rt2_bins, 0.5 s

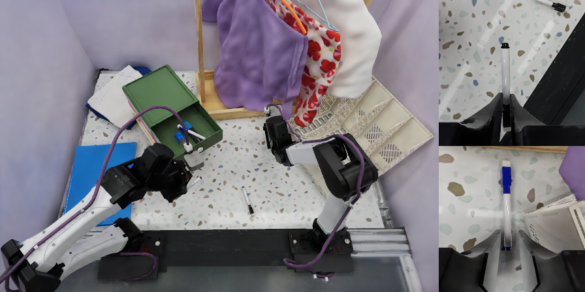R 399 -202 22, 80 -9 -60, 5 -97 22, 25. L 136 127 168, 29 -58 -76, -83 -54 9, 10. Camera -157 31 973, 48 -1 -88, -1 -100 1

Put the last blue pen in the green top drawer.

0 128 128 128 128 127 127 255 131 171 120 133 116 103 255
